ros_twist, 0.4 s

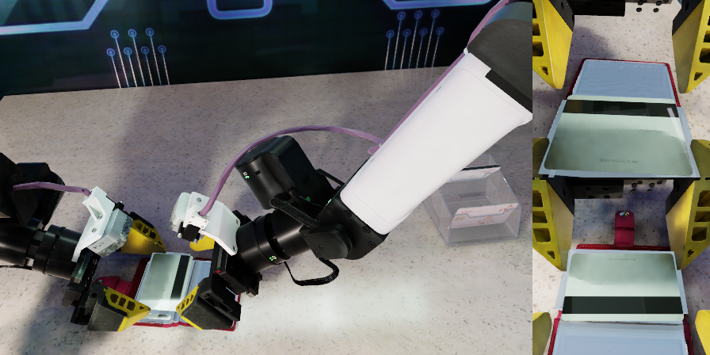R 221 82 37, 9 82 -56, 99 -11 0, 95. L 227 140 29, -8 -88 -47, -100 9 1, 92. Camera -125 -4 495, 75 -3 -66, -7 -100 -4

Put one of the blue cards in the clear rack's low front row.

right_twist: {linear: {x: 0.000, y: 0.001, z: -0.001}, angular: {x: -0.01, y: 0.00, z: 0.00}}
right_gripper: {position: 0.096}
left_twist: {linear: {x: 0.000, y: 0.000, z: 0.000}, angular: {x: 0.00, y: 0.00, z: 0.00}}
left_gripper: {position: 0.089}
